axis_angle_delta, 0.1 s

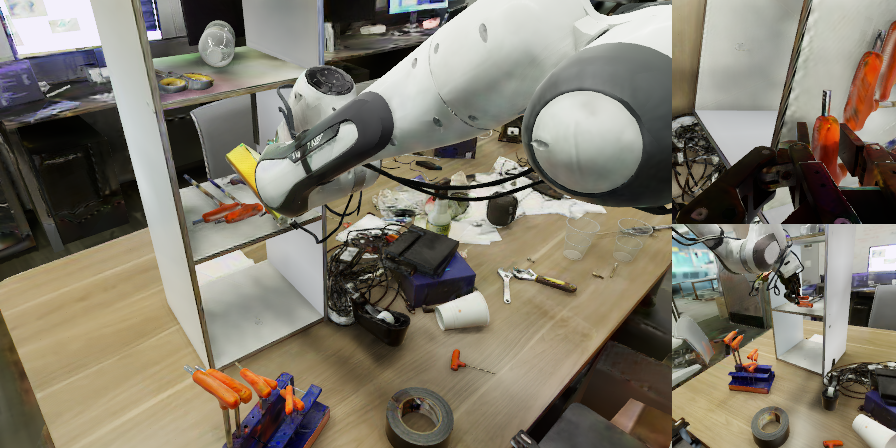R 747 28 375, 52 -1 -85, 84 15 52, 21. Camera 61 432 836, 65 -54 -53, -63 -77 0

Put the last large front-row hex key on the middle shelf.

position: 3.0 -0.5 -1.4; rotation: 0.57 -0.41 -0.71 7.7; gripper: 0.0
